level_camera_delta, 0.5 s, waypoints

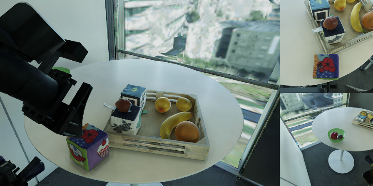R -155 256 283, 33 78 52, 84 0 -54, 74. Camera 402, 1 50 87, 100 -3 0

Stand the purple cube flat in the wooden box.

R525531542513502489501
